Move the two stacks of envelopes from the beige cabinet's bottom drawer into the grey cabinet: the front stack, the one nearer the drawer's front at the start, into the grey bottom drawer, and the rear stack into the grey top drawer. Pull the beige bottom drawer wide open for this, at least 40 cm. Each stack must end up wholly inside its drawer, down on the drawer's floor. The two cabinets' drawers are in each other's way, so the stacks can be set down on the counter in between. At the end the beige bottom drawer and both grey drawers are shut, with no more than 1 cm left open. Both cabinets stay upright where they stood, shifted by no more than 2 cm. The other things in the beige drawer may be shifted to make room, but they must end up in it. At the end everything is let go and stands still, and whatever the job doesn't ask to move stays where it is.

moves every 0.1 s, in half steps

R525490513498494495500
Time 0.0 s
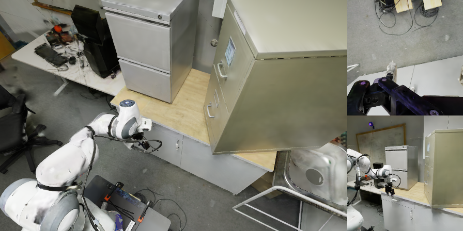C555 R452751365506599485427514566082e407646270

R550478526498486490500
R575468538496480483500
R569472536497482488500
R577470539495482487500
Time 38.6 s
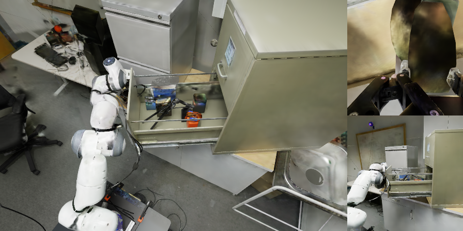C555 R421749475512596526425491566049e419683337

R498520506
R498520504
R497518503
R496512500
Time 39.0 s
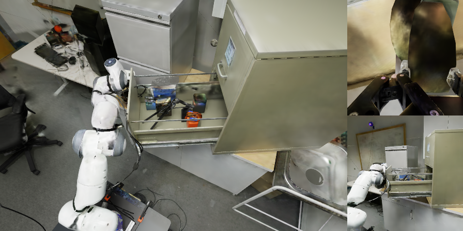C555 R422751476512596526425491566049e419684338

R494510499498500495490
R494510499498500495490
R494510498498500495490
R494510498498500495490
R494510498498500495490
R496510498
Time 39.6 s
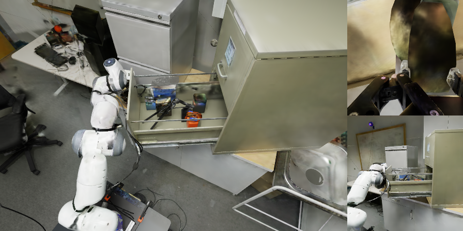C555 R421751476513596526425492565049e419684338

R497510497
R499510497
R500510496
R502508496
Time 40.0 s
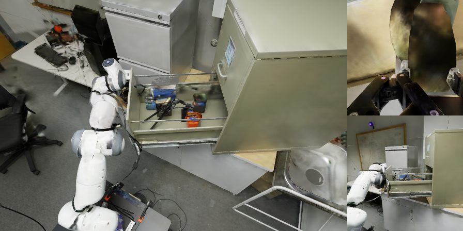C555 R421751477514595527424493565049e418684339

R501508494
R501508494
R501506494
R499504493
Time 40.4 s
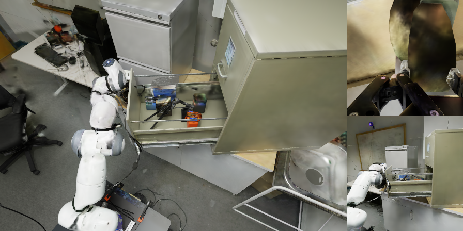C555 R421752477514595526424493565049e418685339

R499504493
R499502493
R498500495
R498498495
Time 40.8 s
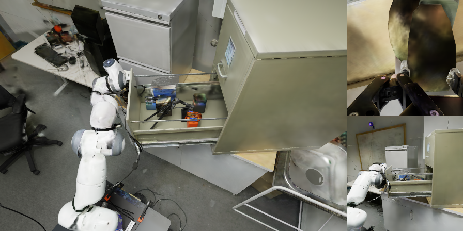C555 R421753476514596526424493565049e418685339

R498498495
R500498496
R498498495
R500498496
R500498496
R498498495
R498498495
R500498496497502501521
R499498497499502502521
R499498497500500500521
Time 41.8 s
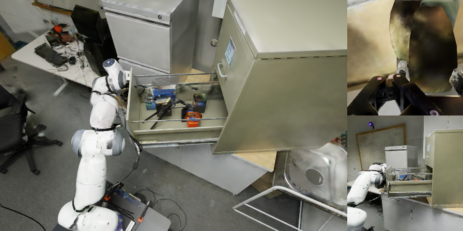C555 R421753475514596524425494566061e418685339

R497496503502498501514
R498494506502498501505
R498492506
R499492506
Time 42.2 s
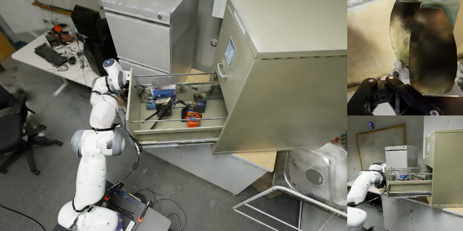C555 R421753475514596524425494566070e418685339

R499494506
R500498504
R500500504
R500500504
R500500504
R500500504
R500500504
R500500504
R500500504
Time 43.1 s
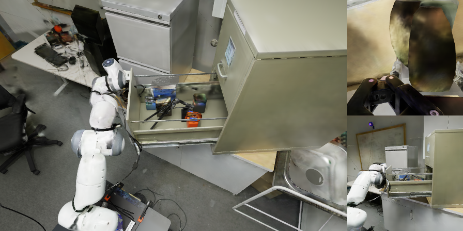C555 R421752475514596525425494566070e418684339

R500502504
R500502504
R498502504
R498502504
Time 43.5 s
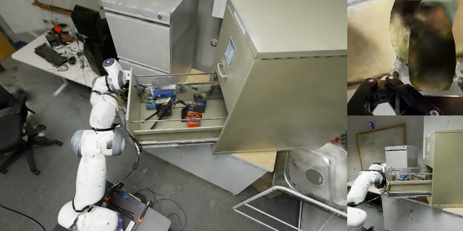C555 R421752476514596525425494566070e418684339

R498502504
R499502502
R499504502
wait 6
R497484497
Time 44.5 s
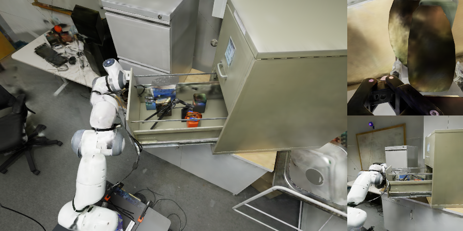C555 R421752476514596525425493566070e418685339

R497470492
R492440483
R489418474
R484386456497504497486
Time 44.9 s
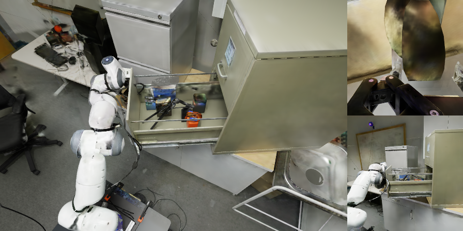C555 R420745477513595528425491565068e417683338

R480364444495506496486
R482352431496510494489
R482350425496512494500
R488354421498516495500
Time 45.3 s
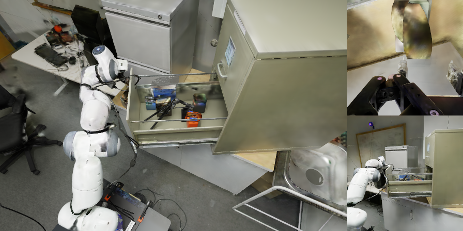C555 R417724471514595529426491566056e415675332

R493358419500520496500
R500362418502522496500
R506364415502524496500
R510366411503524497500
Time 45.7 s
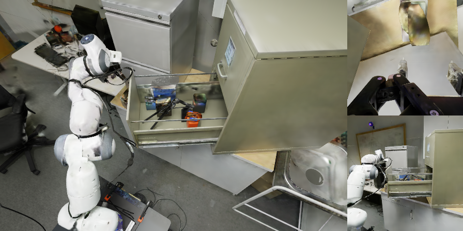C555 R417702462517594531430490571056e414667325

R512366410503524497500
R520368408503526499500
R527372407504528500500
R542376407504530500500
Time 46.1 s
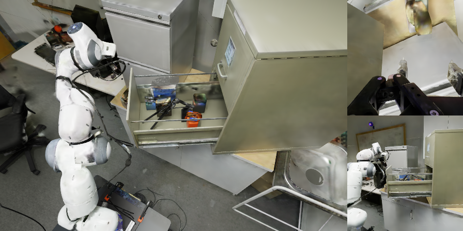C555 R419681452520592533436487576056e413661317

R553382405504532502500
R576396404503536503500
R591408404502538505500
R599438416502536505500
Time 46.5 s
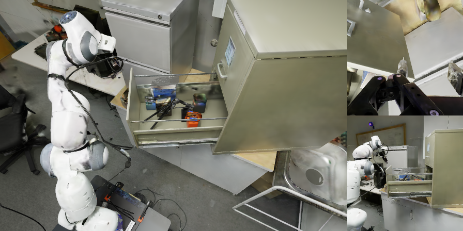C555 R429664440524591533447484583056e413657312

R599462427500534504500
R594482433499532506500
R566496448498526506500
R566508448496526505500
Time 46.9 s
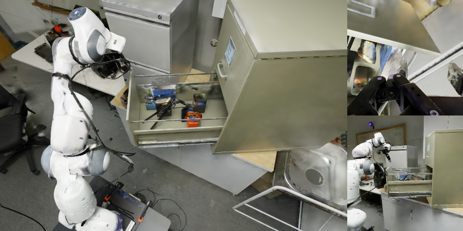C555 R442659435525591532456481588056e416656308

R573514446496528505500
R585518443495530507500
R568514448496524505500
R569520451495524507500
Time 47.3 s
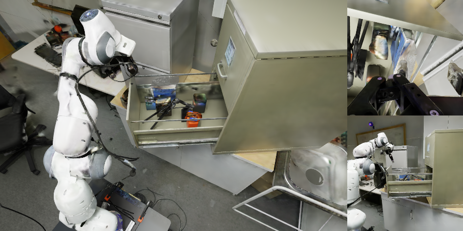C555 R453661431526592529464481591056e418655307

R571526452493526506500
R581532452492528508500
R564528458493524506500
R566534463492524508500
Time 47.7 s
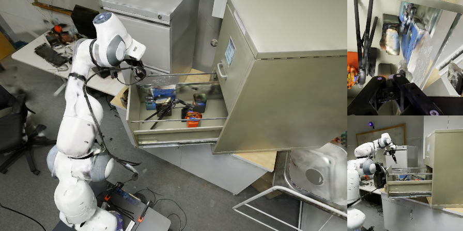C555 R463664427526593525472482594056e421655306

R566540467492524508500
R572546470492526509500
R561540474492524508500
R553540477492522508500
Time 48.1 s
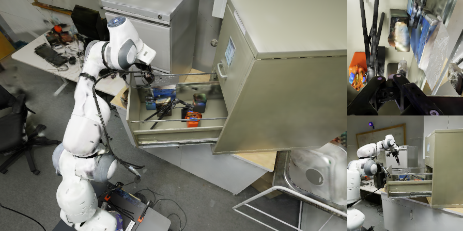C555 R473670425525594521479484597056e424656307

R543534481494520508500
R536530483494518508500
R533524484495518507500
R529518484495516507500
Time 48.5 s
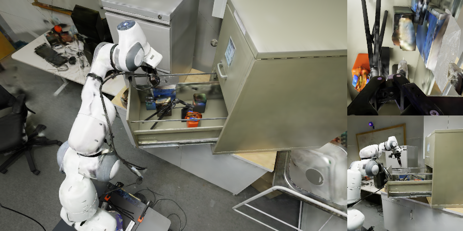C555 R478674425524595518484486598056e426658309

R523514486496516505500
R522512485496514505500
R520512484496514505500
R520512484496514505500
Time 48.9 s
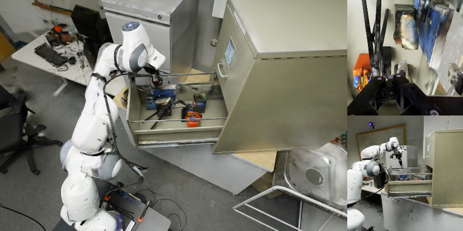C555 R481677425523596517486487598056e427659310

R520512484496514505500
R515508485497514503500
R511504485497512503500
R504502484497512503500
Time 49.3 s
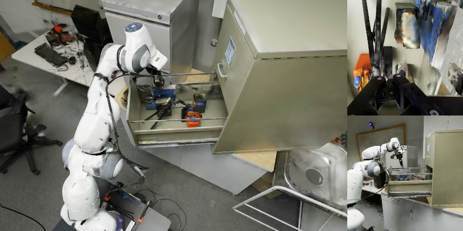C555 R483678425523596516487487598056e428659311

R504500484497512503500
R504500484497512503500
R504500486497510503500
R503500488499508502500
